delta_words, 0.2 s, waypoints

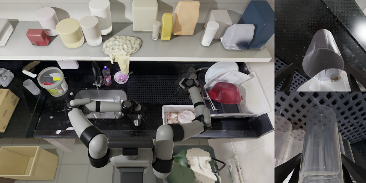R 360 1120 739, 25 89 38, -77 -5 64, 59. L -2 1100 480, 4 100 1, -71 3 -70, 81. Camera 1235, 0 85 52, 100 0 0

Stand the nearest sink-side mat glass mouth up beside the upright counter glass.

R left 32 up 26 near 18 tipaway 1 tipleft 10 close 41 L left 9 up 29 away 13 tipnear 1 ccw 1 tipright 8 open 2
